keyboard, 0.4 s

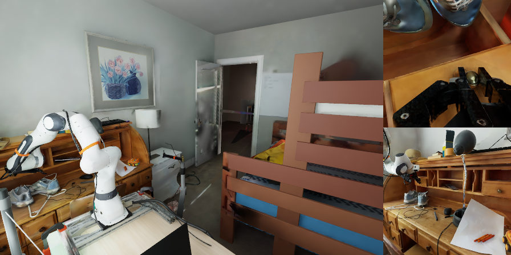R -1273 605 1214, -68 72 16, -54 -34 -77, 23. Camera 971, 0 21 98, 100 0 0

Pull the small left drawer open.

> d33 s23 x23
